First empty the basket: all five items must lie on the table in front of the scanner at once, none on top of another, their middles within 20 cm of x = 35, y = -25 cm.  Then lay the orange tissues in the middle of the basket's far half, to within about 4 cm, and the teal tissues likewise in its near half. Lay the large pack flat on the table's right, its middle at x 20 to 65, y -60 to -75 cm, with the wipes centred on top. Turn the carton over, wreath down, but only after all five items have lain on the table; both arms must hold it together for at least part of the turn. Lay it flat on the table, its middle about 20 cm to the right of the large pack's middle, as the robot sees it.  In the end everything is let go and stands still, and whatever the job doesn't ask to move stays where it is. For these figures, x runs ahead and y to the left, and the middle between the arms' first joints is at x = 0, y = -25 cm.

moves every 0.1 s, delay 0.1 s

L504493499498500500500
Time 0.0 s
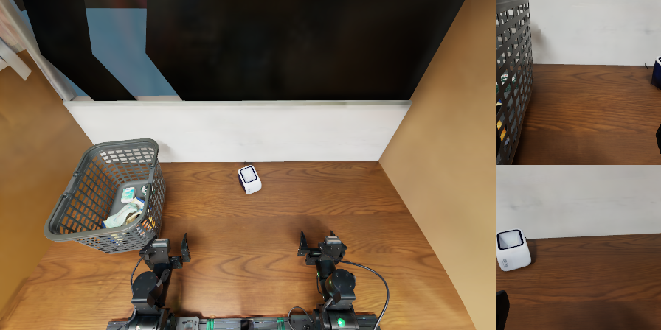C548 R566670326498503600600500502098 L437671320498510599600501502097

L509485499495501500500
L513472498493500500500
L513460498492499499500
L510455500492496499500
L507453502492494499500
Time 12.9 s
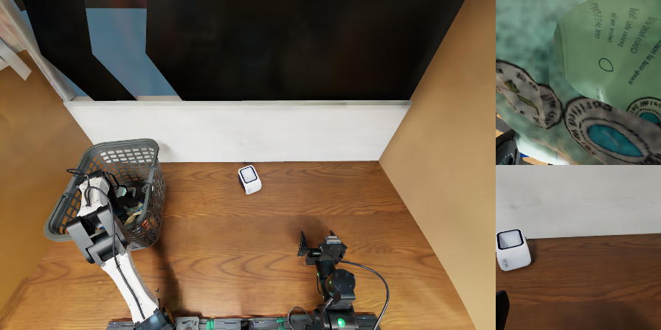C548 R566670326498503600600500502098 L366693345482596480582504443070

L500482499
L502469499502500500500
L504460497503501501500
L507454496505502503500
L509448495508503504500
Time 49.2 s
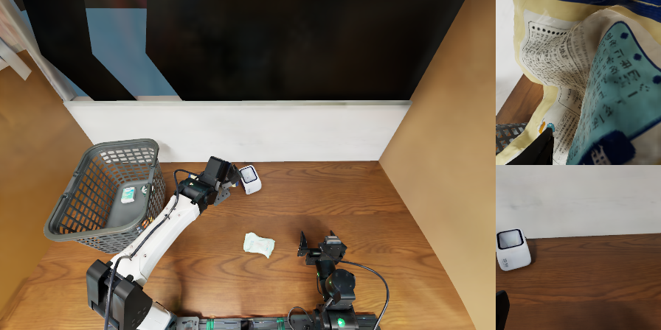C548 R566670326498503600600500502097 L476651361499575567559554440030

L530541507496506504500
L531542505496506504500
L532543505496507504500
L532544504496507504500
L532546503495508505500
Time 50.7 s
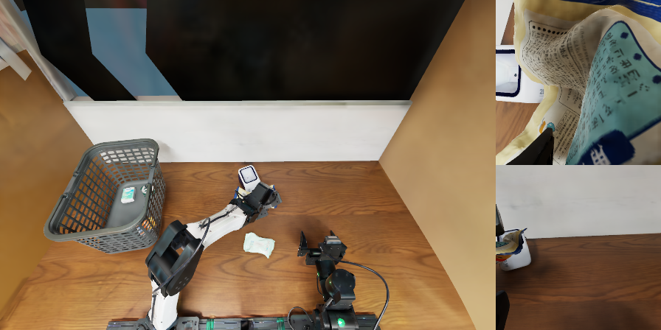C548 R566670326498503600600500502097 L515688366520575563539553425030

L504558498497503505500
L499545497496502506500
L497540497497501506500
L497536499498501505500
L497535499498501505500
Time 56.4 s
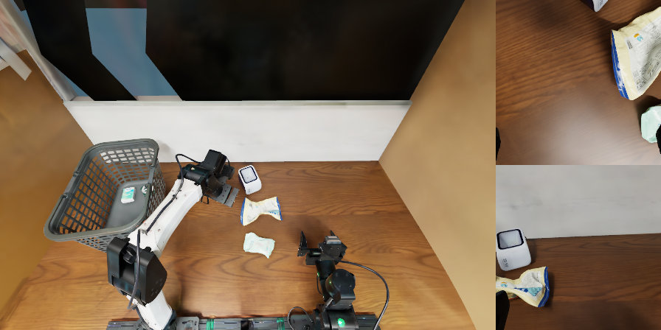C548 R566670326498503600600500502097 L475660358517591538593498464095

L461458496506476494500
L461457496507476494500
L461457496507475494500
L461458495507475495500
L460459495507475495495
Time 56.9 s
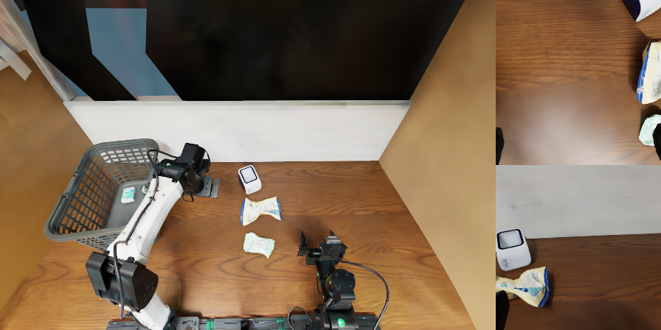C548 R566670326498503600600500502097 L460650356510591540599491495093

L459460495507475495495
L459462494507475495500
L459462493507475495500
L459465492506475495500
L459466493507474495500
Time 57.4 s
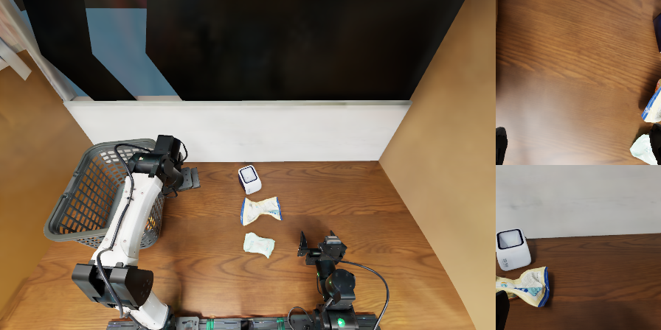C548 R566670326498503600600500502097 L444641354503591542595483528088

L459472493506475495495
L460477493504475495495
L461483494503475494500
L462488496503475494500
L463495496502476493500
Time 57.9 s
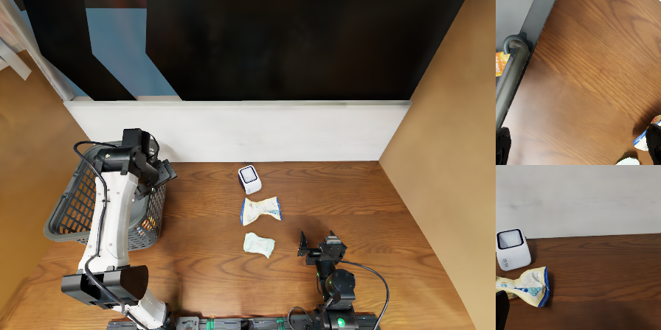C548 R566670326498503600600500502097 L427635352495590544578476558084

L465497496501476493500
L467500496501477492500
L469502497501477491500
L470506497501477491500
L472508497501477491500
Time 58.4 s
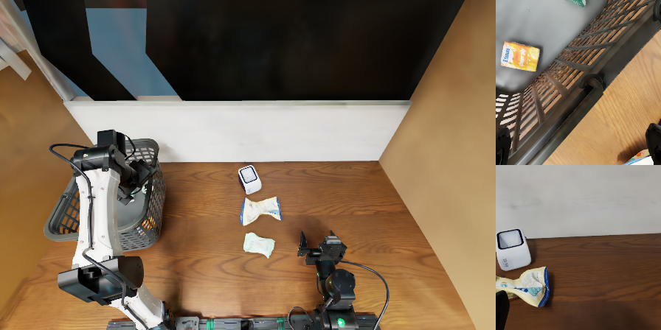C548 R566670326498503600600500502097 L412638350492592539551470581084

L474512498500477491500
L476517499499477491500
L479524500497477491500
L481529500496476491500
L483533500496476490500
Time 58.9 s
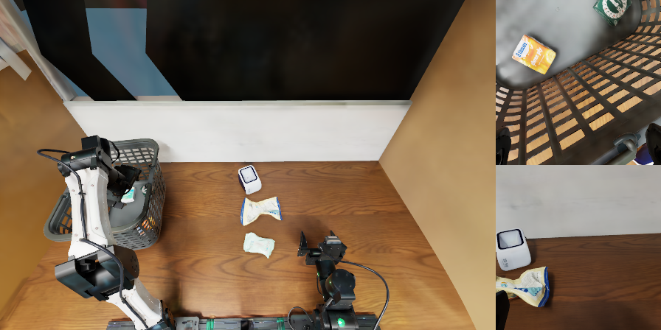C548 R566670326498503600600500502097 L402646350492594533520469593084

L485535499495476490500
L488537498495476490500
L490539499494476491500
L492541498494476491500
L493542497494476491500
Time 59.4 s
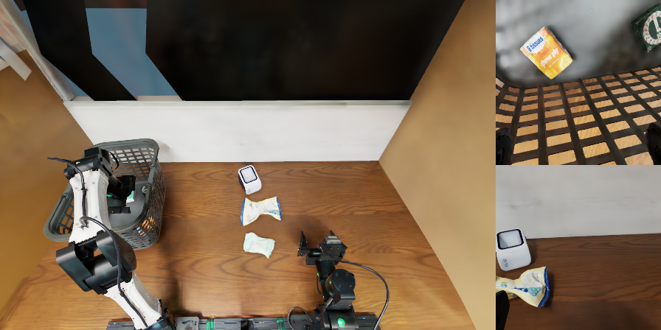C548 R566670326498503600600500502097 L396661350497597523487477596084

L494542495494476491500
L495542495493476491500
L497539494494478491500
L498534494495481492500
L499528494496484494500
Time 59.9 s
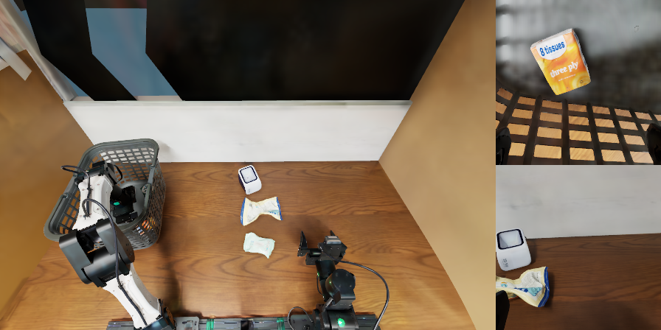C548 R566670326498503600600500502097 L394678349504599514457489590084

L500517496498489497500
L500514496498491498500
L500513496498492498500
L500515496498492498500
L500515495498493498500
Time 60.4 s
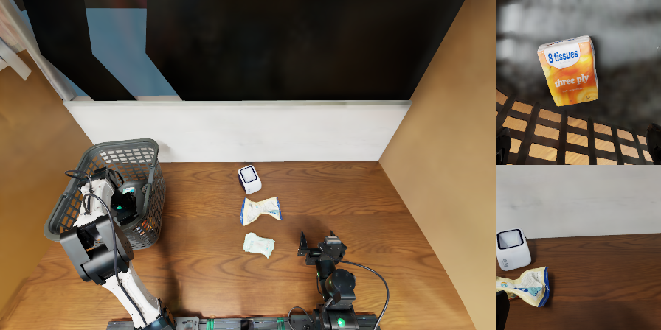C548 R566670326498503600600500502097 L393684349507599512445494583084

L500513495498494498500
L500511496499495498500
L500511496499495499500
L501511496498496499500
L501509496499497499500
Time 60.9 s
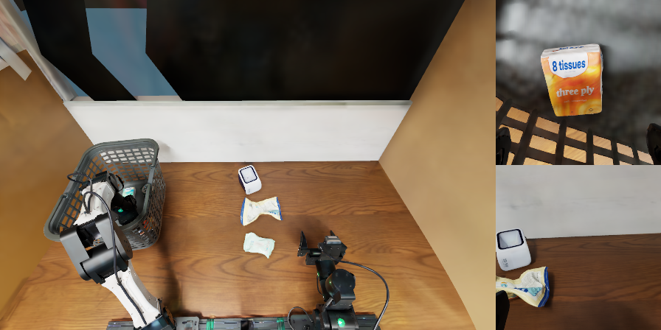C548 R566670326498503600600500502097 L393688348509599511439497579084

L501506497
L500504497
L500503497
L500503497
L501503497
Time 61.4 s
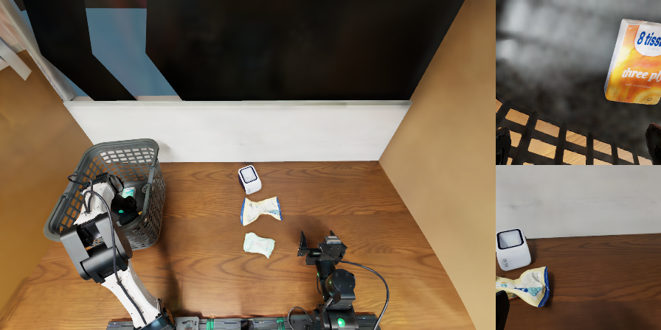C548 R566670326498503600600500502097 L393689348510599511438498578084

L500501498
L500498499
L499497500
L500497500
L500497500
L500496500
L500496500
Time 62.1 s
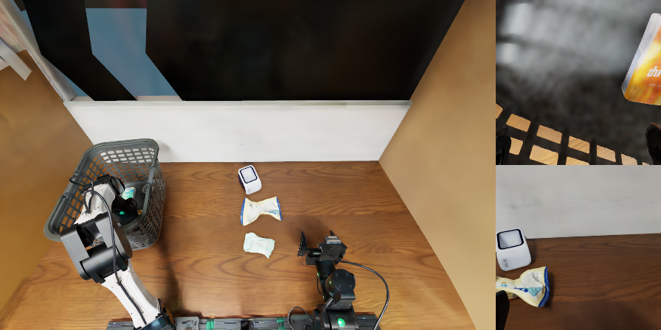C548 R566670326498503600600500502097 L394691347511599510438499578084

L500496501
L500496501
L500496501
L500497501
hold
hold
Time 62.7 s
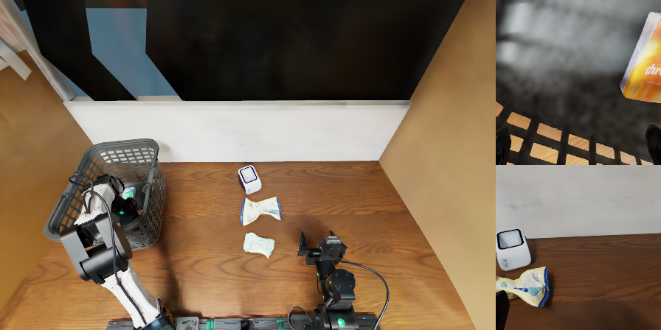C548 R566670326498503600600500502097 L394690347510599511438498578084

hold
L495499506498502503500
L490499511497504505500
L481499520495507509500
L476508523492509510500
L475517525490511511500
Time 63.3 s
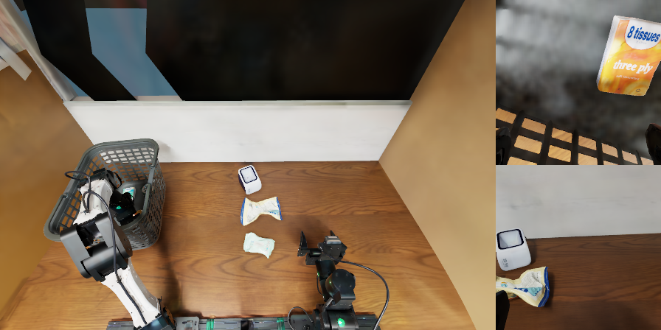C548 R566670326498503600600500502097 L388686352503599510440494580084

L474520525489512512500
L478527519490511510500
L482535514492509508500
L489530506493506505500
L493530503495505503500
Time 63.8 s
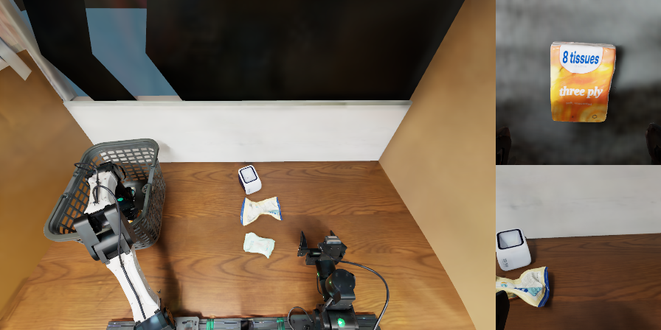C548 R566670326498503600600500502097 L381693359494600501448495586084

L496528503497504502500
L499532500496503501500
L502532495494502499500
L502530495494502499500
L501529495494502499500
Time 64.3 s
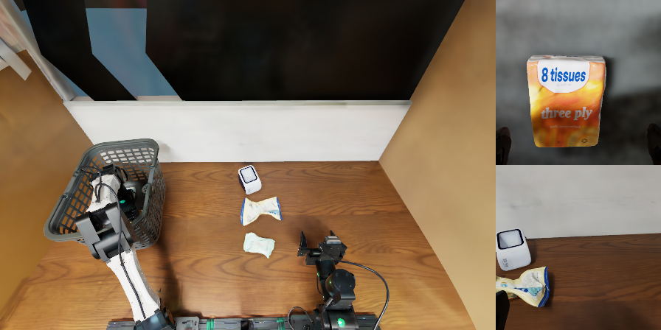C548 R566670326498503600600500502097 L379697360491600504450492586084

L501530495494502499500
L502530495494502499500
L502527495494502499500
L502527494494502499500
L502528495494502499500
